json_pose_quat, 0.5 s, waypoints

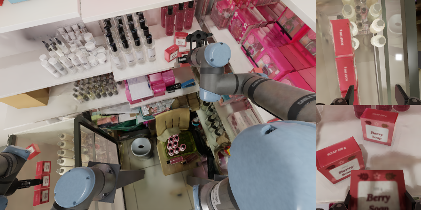R 610 -67 351, 61 23 -76, 29 -95 -5, 69. L -44 650 144, 4 -7 -100, 25 -97 8, 62. Camera 77 2 937, 41 8 -91, 10 -99 -5
{"right": {"position": [0.610, -0.067, 0.351], "rotation": [0.076, -0.928, -0.130, -0.341], "gripper": 0.069}, "left": {"position": [-0.044, 0.650, 0.144], "rotation": [0.039, 0.991, 0.125, 0.017], "gripper": 0.062}}

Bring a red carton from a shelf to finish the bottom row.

{"right": {"position": [0.489, 0.103, 0.331], "rotation": [0.210, -0.827, -0.237, -0.465], "gripper": 0.029}, "left": {"position": [0.089, 0.597, 0.232], "rotation": [0.101, 0.993, 0.042, 0.046]}}
